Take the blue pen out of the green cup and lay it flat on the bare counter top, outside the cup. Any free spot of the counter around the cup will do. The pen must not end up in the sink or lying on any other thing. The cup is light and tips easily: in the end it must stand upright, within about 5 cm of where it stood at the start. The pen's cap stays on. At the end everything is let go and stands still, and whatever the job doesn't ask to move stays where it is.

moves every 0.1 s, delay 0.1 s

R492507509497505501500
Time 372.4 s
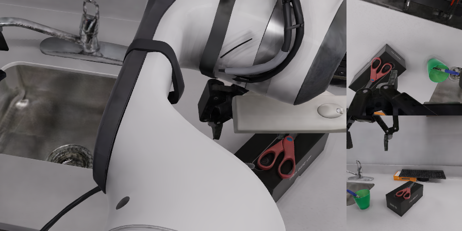C548 R527646370491599511401491492082e486589253

R484513518493511502500
R476520527490516503500
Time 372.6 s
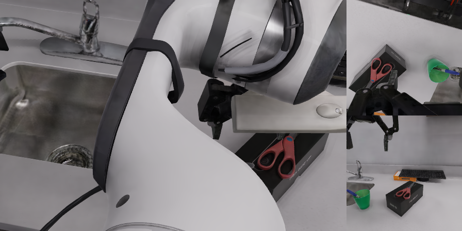C548 R526647371490599510401491494082e486589253

R471524533488519504500
R479519528490515503500
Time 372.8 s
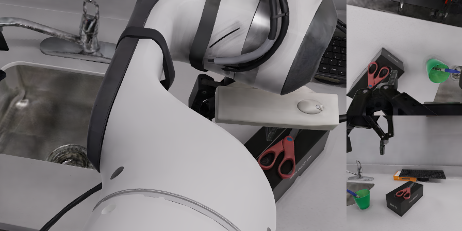C548 R522650374489599506401489503082e486586257

R480517529489517504500
R478516530489519504500
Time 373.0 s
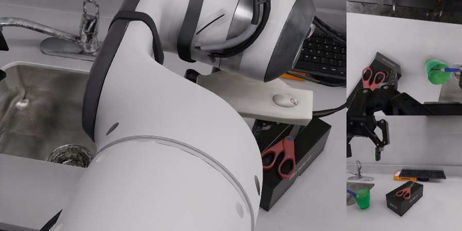C548 R519654377488599501401488511082e487583263

R475518533488522505500
R473520534487523505500
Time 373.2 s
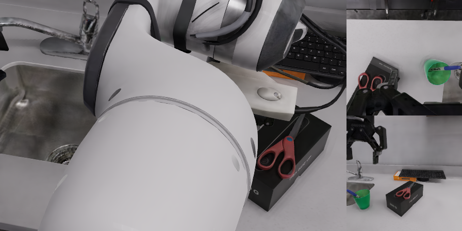C548 R515657380486599497403487521082e487580269

R474522533486523505500
R474522532485523505500
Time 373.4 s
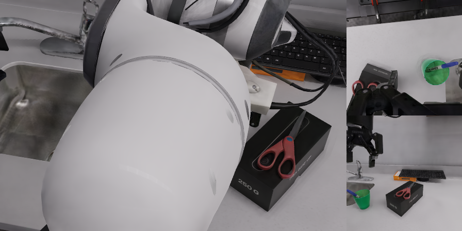C548 R511660384482598492407486533082e488578276

R475522530485523504500
R476522529485524504500
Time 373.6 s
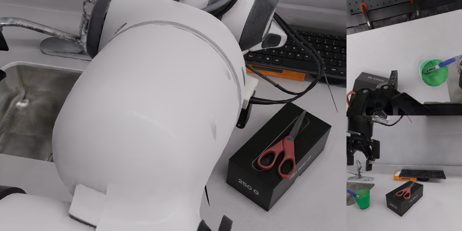C548 R507664388479597487411486544082e489576283

R476521526485524505500
R477520524486523505500
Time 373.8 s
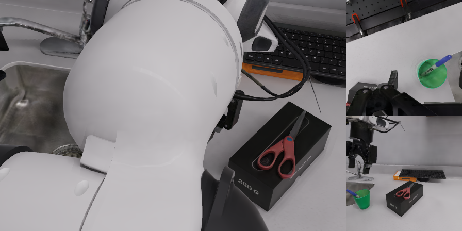C548 R504668392475595483418488555082e490574290

R484513518490517504500
R485511515490515503500
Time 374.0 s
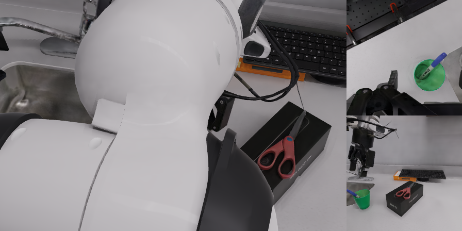C548 R501672394471593480424490565082e491574296

R486508513491515503500
R485507512491514503500
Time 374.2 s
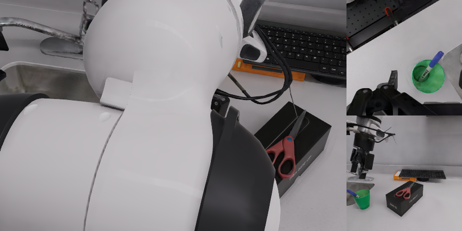C548 R499674396468592478429492570082e492574301

R488505509493511503500
R489504507493510503500
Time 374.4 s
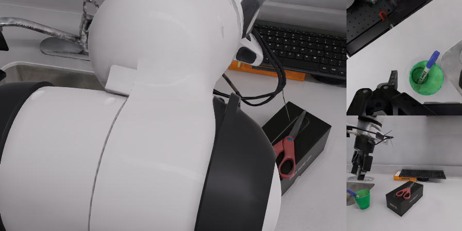C548 R498676398465591477434494575082e492574303

R490503506494509502500
R490502506494509502500
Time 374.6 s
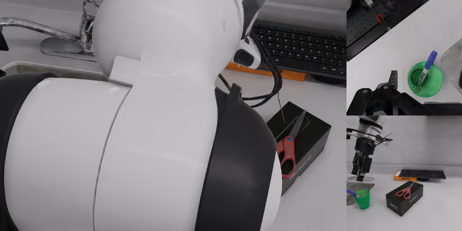C548 R496678398463590476437495578082e493574305

R490502505494509502500
R490502505494508503500
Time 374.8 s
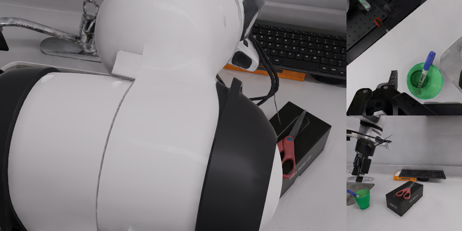C548 R496679399462589475440497580082e493574307

R490503505494508503500
R492501505495506502500
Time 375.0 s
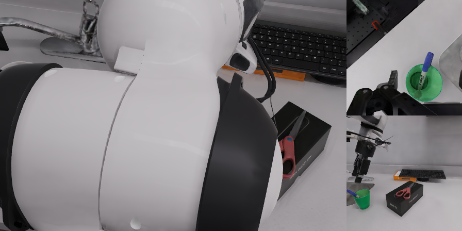C548 R495680399460588475443498582082e493574308

R494499504496504502500
R496496503498503501500
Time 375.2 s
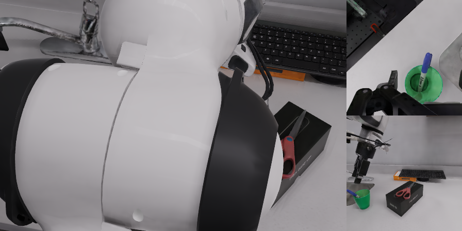C548 R494681400459588474445499584082e493574310

R496495502498502501500
R496494502
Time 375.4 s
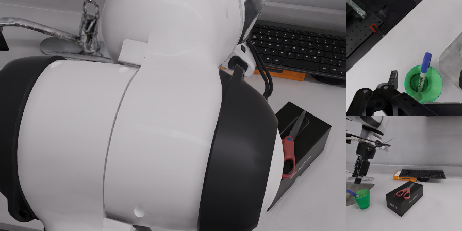C548 R494681400459587474446500584082e493574310

R496494501
R496495501
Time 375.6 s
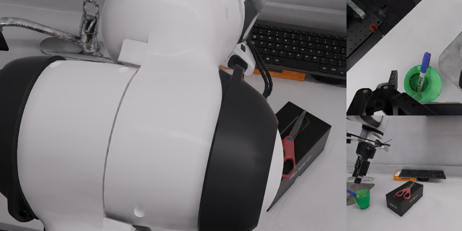C548 R494681400459587474446500584082e493574310

R498497500
hold
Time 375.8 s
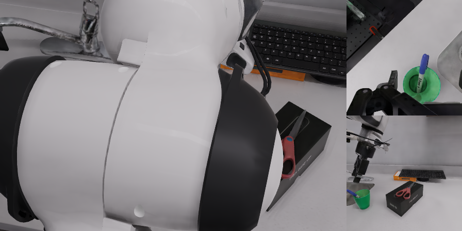C548 R493680400458587474447500585082e493574310

hold
hold
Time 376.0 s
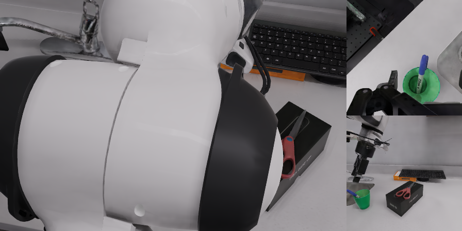C548 R493679400458587473447500585082e493574311

hold
hold
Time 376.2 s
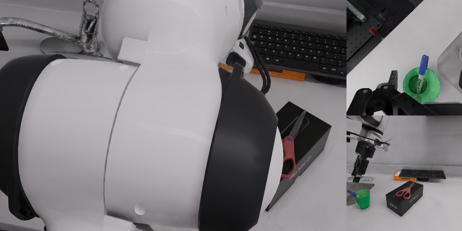C548 R493680400458587473447501585082e494574311

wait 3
R494512498500507500500
R490521497500512500500
